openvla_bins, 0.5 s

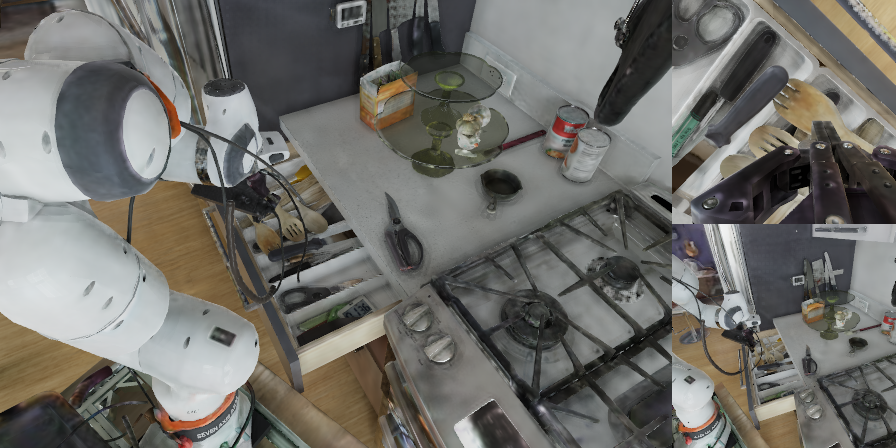R -173 -17 1021, 3 61 79, -92 -29 25, 0. Camera 779, 0 -66 -75

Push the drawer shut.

83 136 132 125 140 144 0
